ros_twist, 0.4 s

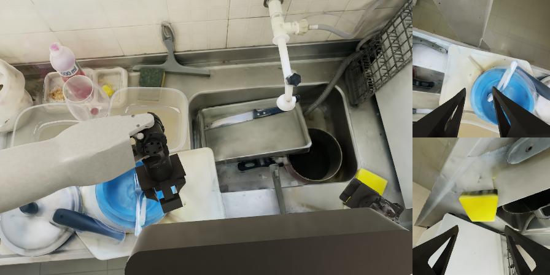R 253 -404 82, 35 -37 -86, 66 75 -6, 89. L 290 124 166, -43 -6 -90, -28 96 7, 50. Camera 155 38 1012, 30 -2 -95, -7 -100 0

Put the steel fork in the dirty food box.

right_twist: {linear: {x: 0.000, y: 0.000, z: 0.000}, angular: {x: 0.00, y: 0.00, z: 0.00}}
right_gripper: {position: 0.089}
left_twist: {linear: {x: -0.058, y: 0.095, z: 0.006}, angular: {x: -0.08, y: -0.06, z: -0.29}}
left_gripper: {position: 0.044}
